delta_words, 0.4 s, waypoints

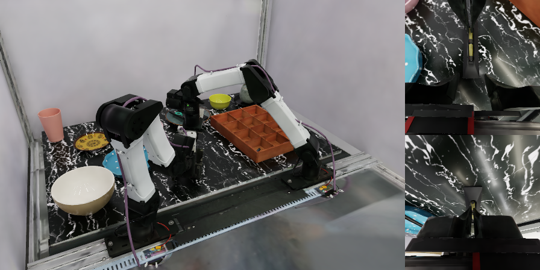R -42 664 1040, 2 99 12, 99 0 -12, 3. L -55 686 912, 14 51 85, 99 0 -16, 65. Camera 705, 0 51 86, 100 0 0

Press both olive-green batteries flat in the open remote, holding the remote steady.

R right 1 up 1 away 1 tipaway 0 close 1 L left 2 up 6 away 5 tipaway 3 ccw 2 tipright 1
